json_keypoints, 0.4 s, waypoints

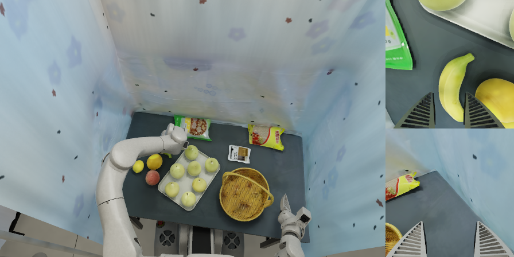R 313 -407 138, 71 -34 -62, -54 -83 -16, 85. L 605 233 66, 25 31 -92, -96 20 -20, 51. Camera -4 53 1374, 48 1 -87, 4 -100 1
{"right": {"points": [228.7, -366.4, 212.5, 341.9, -364.0, 146.6, 285.1, -450.6, 129.5]}, "left": {"points": [575.1, 196.5, 175.7, 571.3, 240.3, 58.6, 639.2, 226.3, 72.5]}}

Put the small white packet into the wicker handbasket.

{"right": {"points": [346.8, -383.4, 212.9, 462.0, -386.9, 150.3, 396.8, -466.4, 124.5]}, "left": {"points": [569.4, 184.1, 255.8, 565.1, 228.3, 138.7, 633.8, 214.6, 152.9]}}
